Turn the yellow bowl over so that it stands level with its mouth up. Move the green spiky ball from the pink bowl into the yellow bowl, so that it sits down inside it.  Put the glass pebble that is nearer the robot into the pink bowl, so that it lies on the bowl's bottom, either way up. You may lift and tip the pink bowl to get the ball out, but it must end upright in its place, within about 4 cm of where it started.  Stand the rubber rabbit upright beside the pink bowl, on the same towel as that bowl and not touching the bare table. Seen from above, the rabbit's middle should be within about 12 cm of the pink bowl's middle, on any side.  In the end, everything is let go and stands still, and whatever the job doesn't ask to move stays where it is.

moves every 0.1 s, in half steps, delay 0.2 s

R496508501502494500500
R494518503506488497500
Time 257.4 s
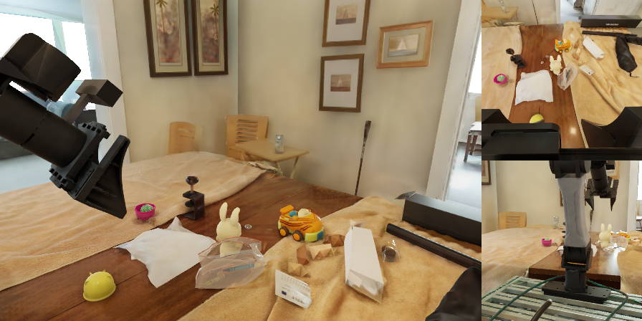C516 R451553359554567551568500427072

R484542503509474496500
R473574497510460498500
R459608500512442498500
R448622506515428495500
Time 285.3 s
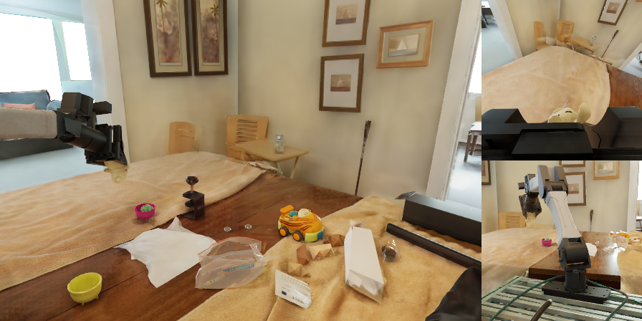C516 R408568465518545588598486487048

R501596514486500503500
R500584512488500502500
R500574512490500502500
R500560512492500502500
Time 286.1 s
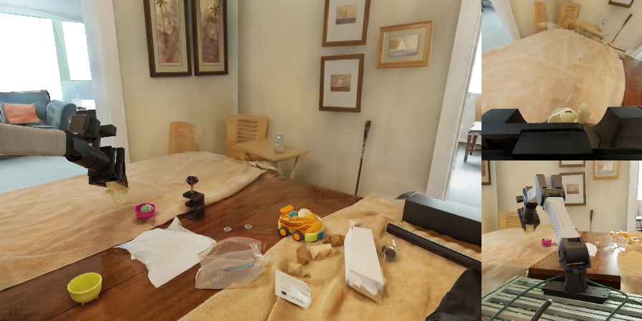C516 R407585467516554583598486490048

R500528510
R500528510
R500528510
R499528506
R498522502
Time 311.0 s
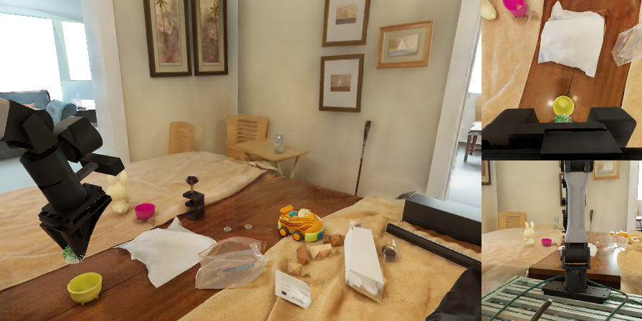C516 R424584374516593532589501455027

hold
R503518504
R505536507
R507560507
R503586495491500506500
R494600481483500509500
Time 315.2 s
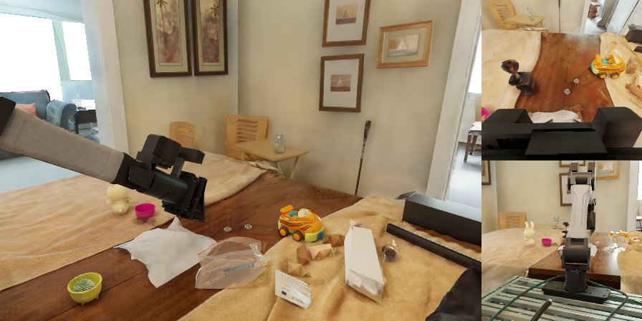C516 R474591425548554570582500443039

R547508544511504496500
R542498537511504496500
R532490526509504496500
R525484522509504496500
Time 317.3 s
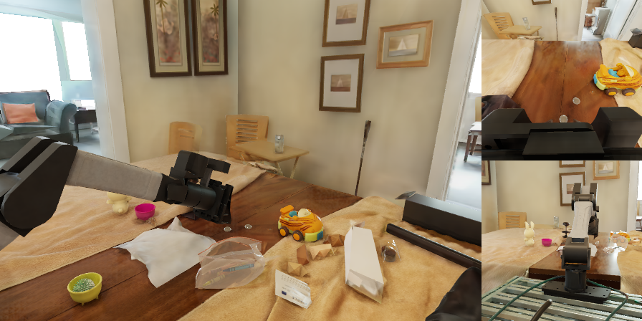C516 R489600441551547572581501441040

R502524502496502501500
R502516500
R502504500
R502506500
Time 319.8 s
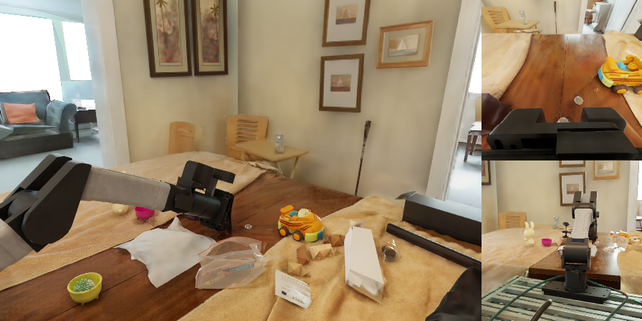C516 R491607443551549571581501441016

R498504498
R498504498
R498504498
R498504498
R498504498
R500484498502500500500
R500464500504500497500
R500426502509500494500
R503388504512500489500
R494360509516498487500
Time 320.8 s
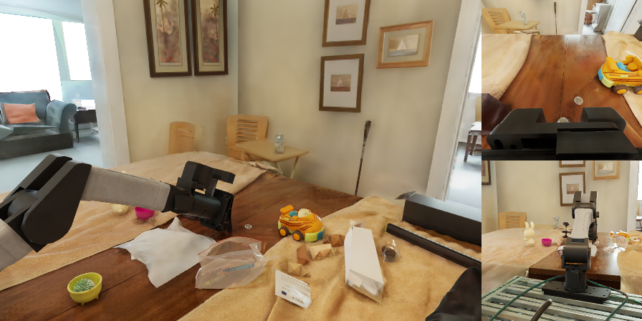C516 R491607442551548571581501441016

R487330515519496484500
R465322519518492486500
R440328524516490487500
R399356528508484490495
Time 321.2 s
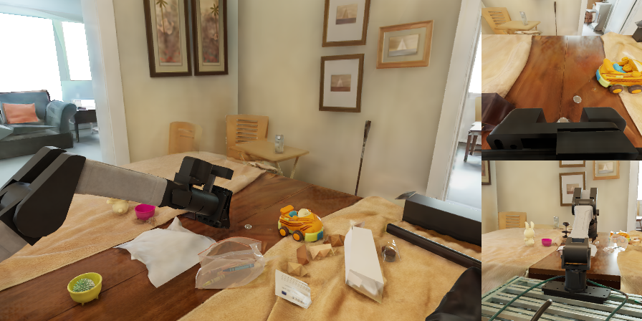C516 R490602441551549571581501441011

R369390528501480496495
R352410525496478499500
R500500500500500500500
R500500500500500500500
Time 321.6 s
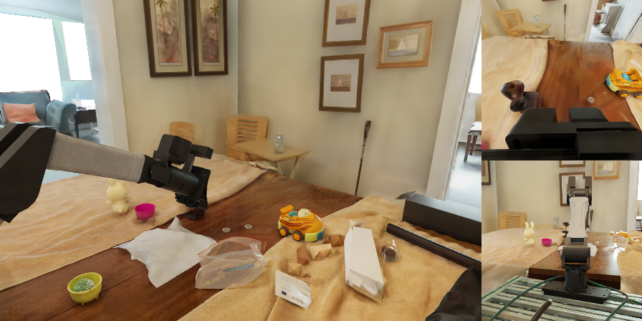C516 R473592444544551574586501448000

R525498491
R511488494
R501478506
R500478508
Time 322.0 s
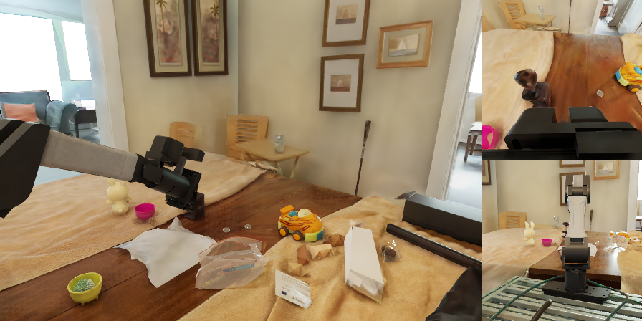C516 R469594443541554573587501450000

R500478508
R516480499506502497510
R532482488505506495510
R554486475507510495520
R572490459507514495515
R581490454507516495519
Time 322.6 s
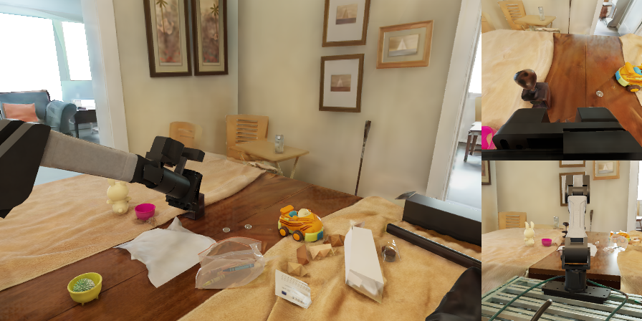C516 R470595443542554573586501450014

R577486456505516495509
R557478470507512495512
R541478482507508495505
R528480488505506495506
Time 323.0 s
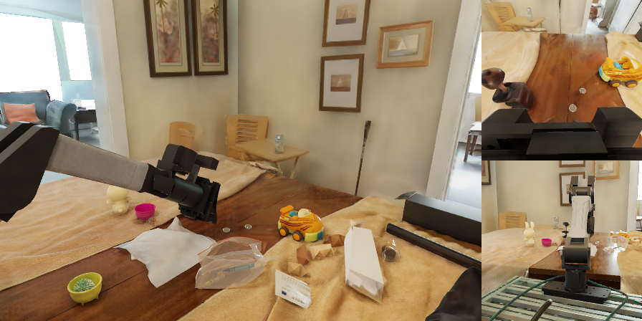C516 R481597436548552570582501443037

R523480491503504495500
R519478494505504495500
R519478494505504495500
R517480495503504495500
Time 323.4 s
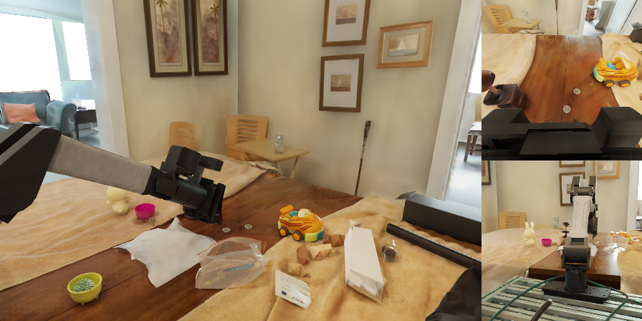C516 R483597435549551570581501442042

R517480495
R517478495
R515478495
R512478498
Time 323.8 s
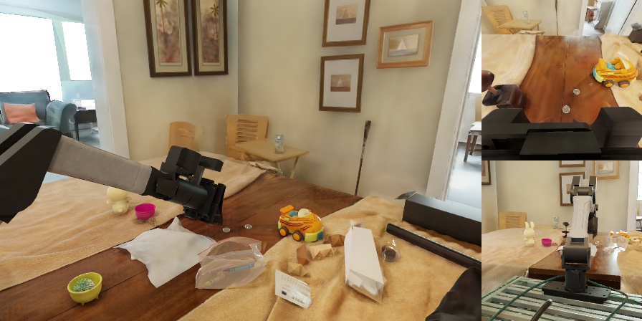C516 R484597434550551570581501441042

R507480503
R503480506
R501480506
R501480506
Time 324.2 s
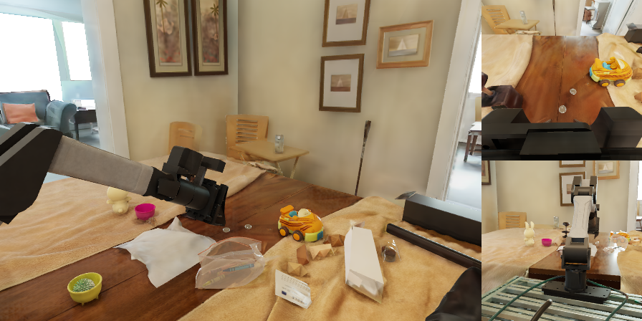C516 R485597433551551569580501440042

R501480506
R501482506
R501482506
R501482506
R501482506
R501484504
R498488502
R498490502
R498494500
hold
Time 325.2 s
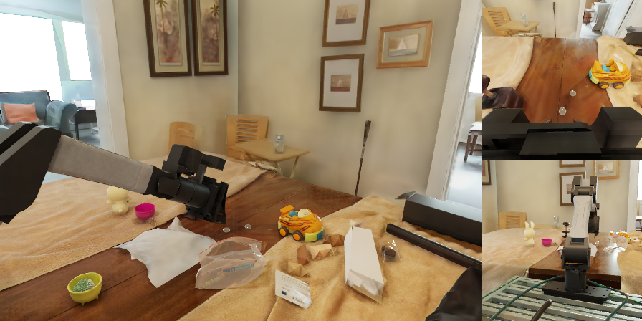C516 R486595434552550570580500440042

hold
hold
R500504500
R500504498
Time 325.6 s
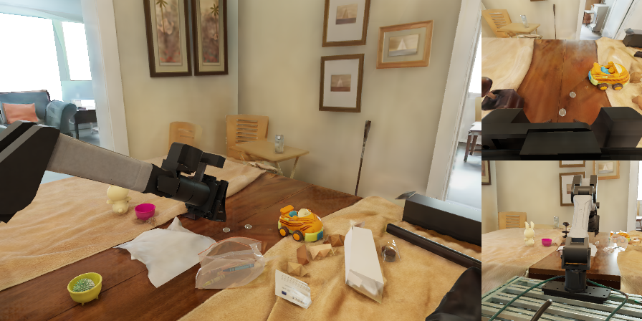C516 R486594434552549570580500440042

R506514509
R514526520500498502500
R523540532500498502496
R525580536495498505500
R514626522486498513495
R506650509483498516500
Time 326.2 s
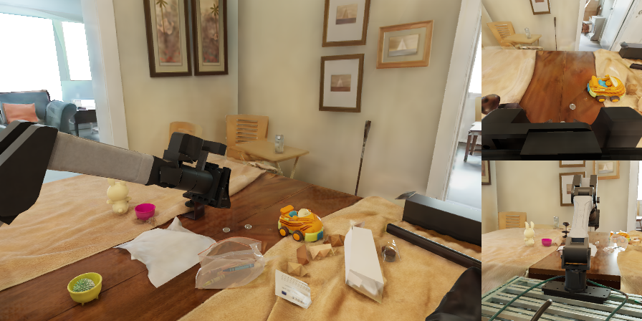C516 R489586439554541573580500440038

R500638498483498516500
R497614494486498513500
R497592494488498511500
R497584494490498510500
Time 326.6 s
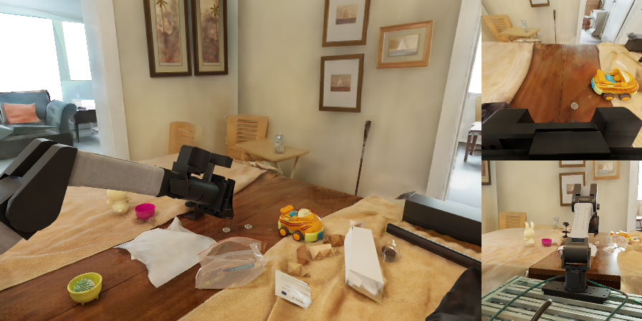C516 R491596441553546571580500440035

R495582495490498510500
R494586491488498511500
R494586491488498511500
R494584491490498510500
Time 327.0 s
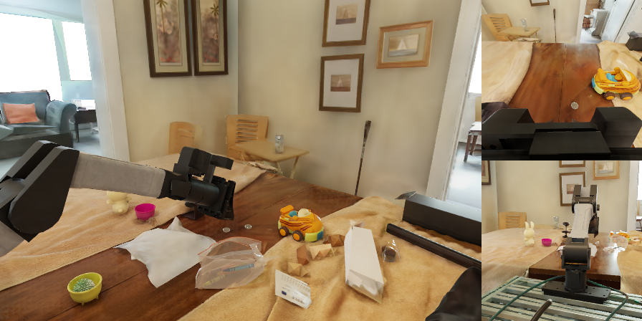C516 R491597441553546571580500440035

R495584493490498510500
R494584491490498510500
R495576493490498510500
R496554493493498507500
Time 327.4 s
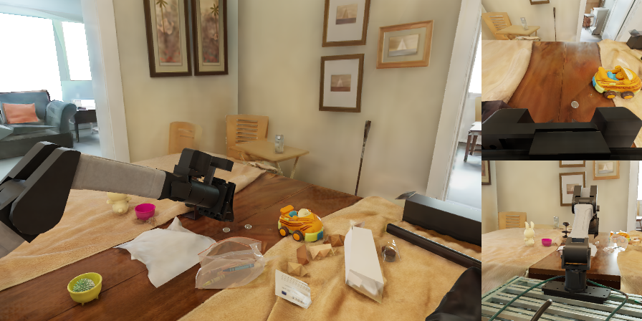C516 R491600441552547571580501440035

R499524496
R502506498
R502506498
R502506498
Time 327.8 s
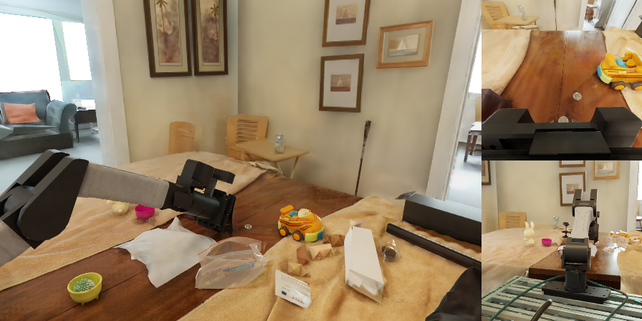C516 R490607440550552570581501441035

R502506498
R500506498
R500506498
R500506498
R500506498
R500506498
R500506498
R500506498
R500506498
R500506498
R500506498
R500506498
R500504498
R500506500
R500504500
R500504500498502500495
R500504500498500500495
R498504502498500500494
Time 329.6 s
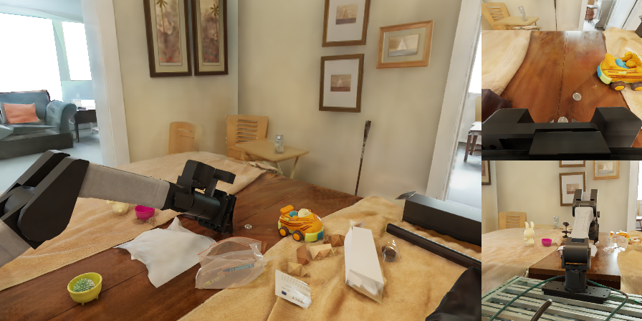C516 R491607440550551570581502441035

R494504503500498502494
R494504503500498502495
R493504504498498502494
R491504506500498502494
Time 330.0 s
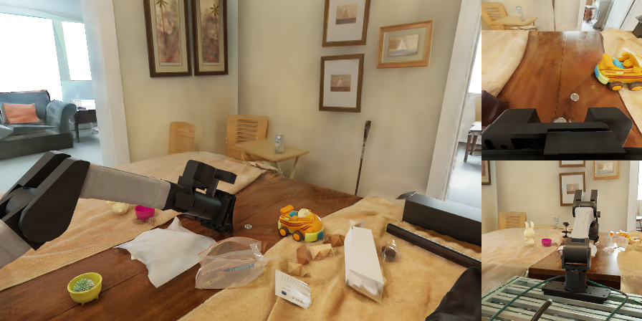C516 R492607440551551569580501440022

R493504504500500500494
R494504501500498500494
R494504501500498500495
R494504501500498500495
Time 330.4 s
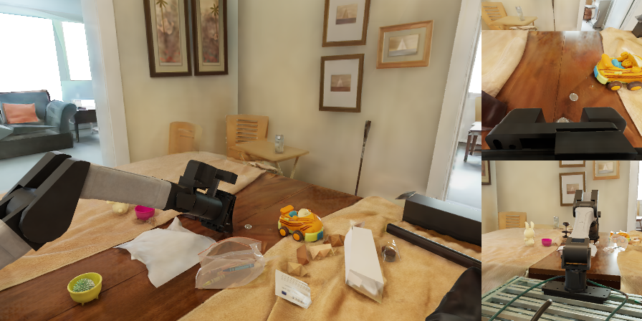C516 R492607440551551569580501440017

R494504501498500500507
R494504501
R494504501
R494504501
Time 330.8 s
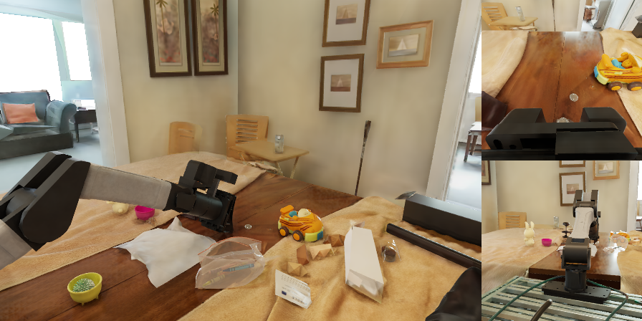C516 R492607440551551569580501440017

R494504501
R494504501
R494504501
R494504501
R496504499
R496502499
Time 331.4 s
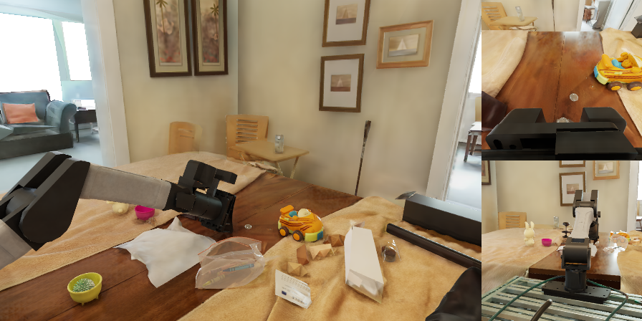C516 R492607440552551569580501440017

R496502499
R496500501
R498496500500498502500
R498494500
R498490500
R498490500
R498490500
R498490500
R498490500
R498490500
R498490500
R498490500
R498490500
R501488504504498499500
R501486504
R503484506506498497500
R503482506506498497500
R503484506506498497500
R503484506506498497500
R503484506506498497500
R503484506506498497500
R503484506506498497500
R503484504
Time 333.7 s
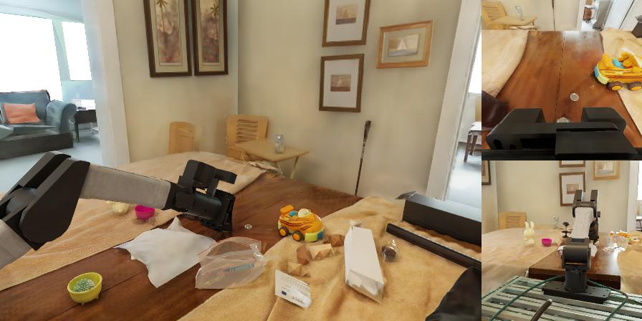C516 R492607440551551569580501440017

R503484504
R502484502
R502484502
R504478501
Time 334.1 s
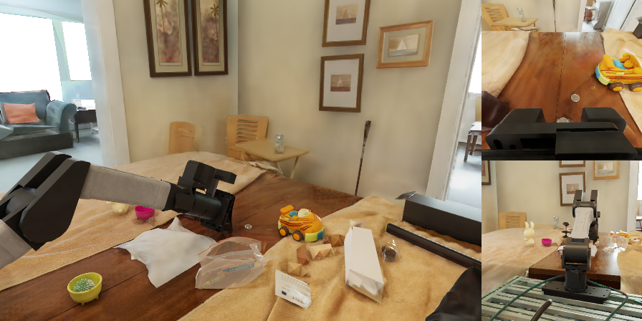C516 R492607440551550570580501441017

R504472501
R505466503506502497500
R505460503506502497500
R505456503506502497500
R507452505507500495500
R507452505507500495500
R507452505507500495500
R507452503507502495500
R505452505507502495500
R505452503505500495500
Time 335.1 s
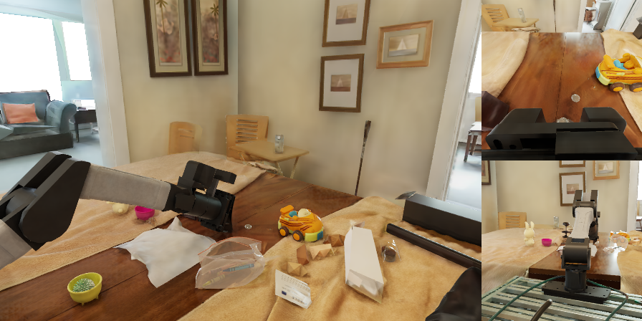C516 R492607441551550570580501441017

R507454505505502495500
R507456505505502495500
R509460504505502495500
R509472502
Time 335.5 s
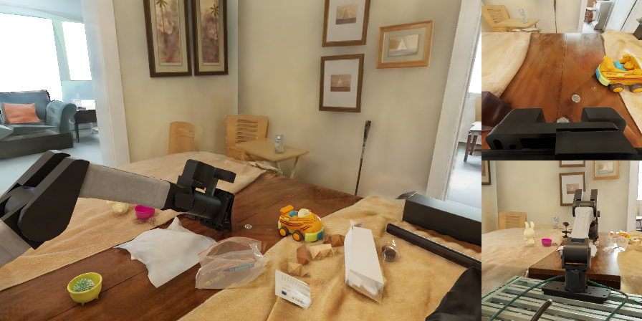C516 R491605441551550571581501441017

R506484501
R506492501
R506496501
R504494501
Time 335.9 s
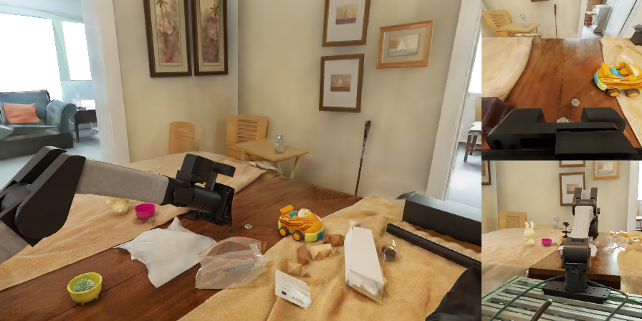C516 R492602441551548571581501441017

R504494501
R504496501
R504496501
R504496501
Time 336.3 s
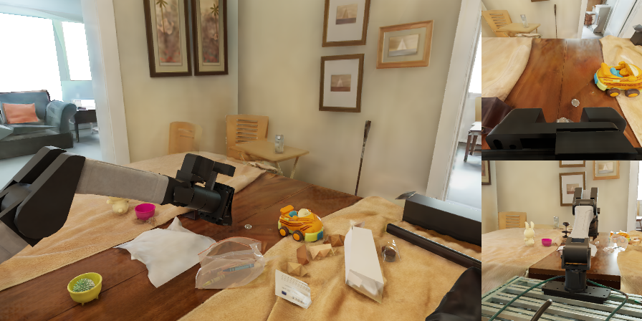C516 R492602441551548571581501441017

hold
R500506498
R500508498
R500508498
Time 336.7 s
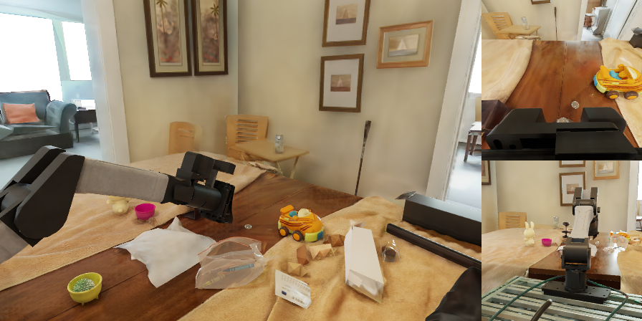C516 R492600442552547572581501441017

R500508498
R500508498
R500508498
R500508498
R499488496502500500500
R497470494504500497500
R495440493507500495500
R490412492511500492500
R476404494511498492500
R461414498507494495500
R427446504500490500500
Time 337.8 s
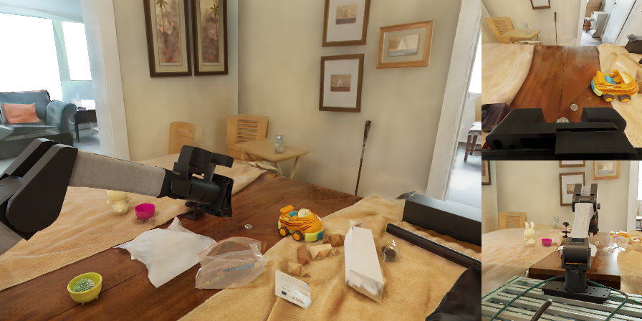C516 R492593441553543573581501441017

R400476509493486504500
R370502513483482509500
R354512514480478510500
R350508513480478510500
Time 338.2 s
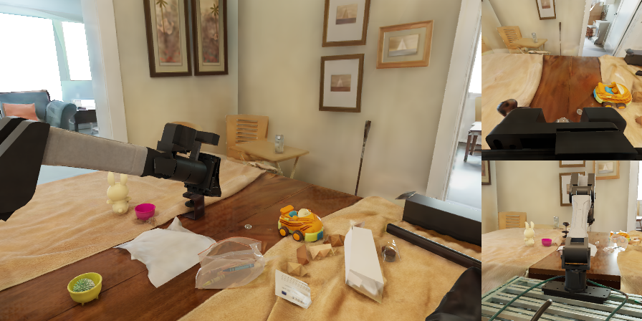C516 R481581442550541576583501445017

R353500511481478508500
R365498508483480507500
R375502506485482507500
R391516503483484507500
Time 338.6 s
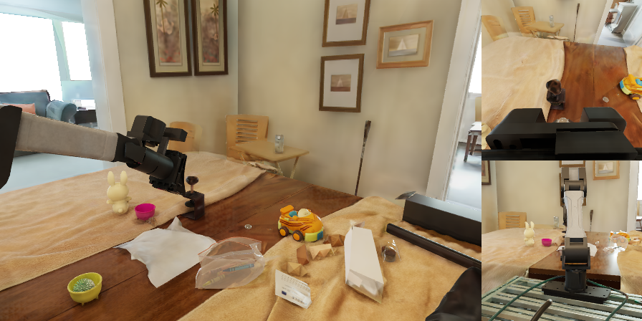C516 R456582446537553577590500456017

R402530499483484507500
R420538499485486507500
R435540499487488507500
R448544494487490507500
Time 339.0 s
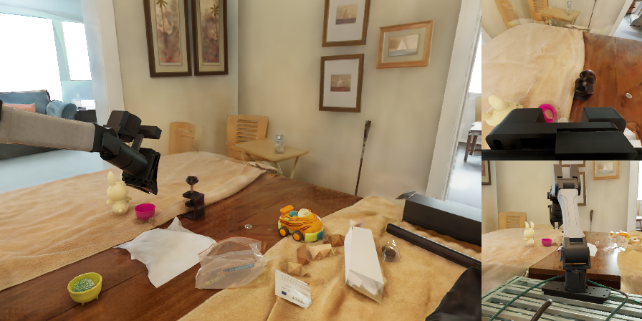C516 R437583448527560575594500466017

R454546495487490509500
R464546495487492509500
R472546493489494506500
R481540498491496506500
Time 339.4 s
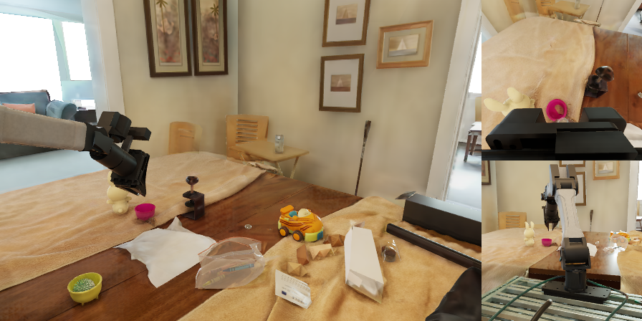C516 R430584448523563574596500471017

R485540497493496505500
R487538498493496505500
R487538498493496505500
R487538498493496505500
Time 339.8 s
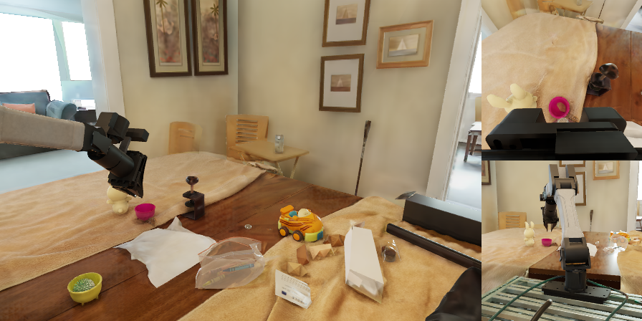C516 R429585448522565573596499472017

R487538498493496505500
R489538498493496505500
R491536498494498503500
R493528497
R495516497
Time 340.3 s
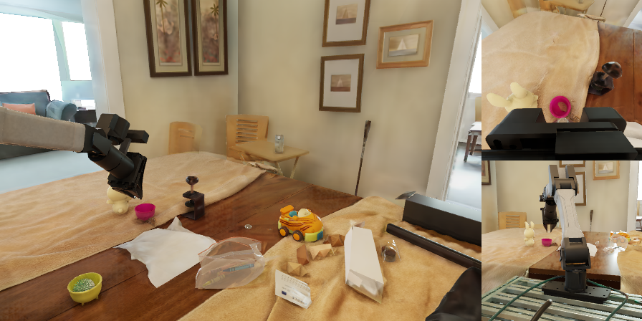C516 R428587448520565573596500473017

R498510498
R502508498
R502506498
R502504498
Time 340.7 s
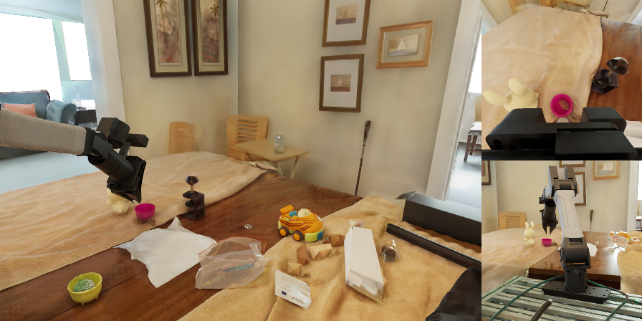C516 R427589448520567572596501473017

hold
hold
hold
R505502517502500500500
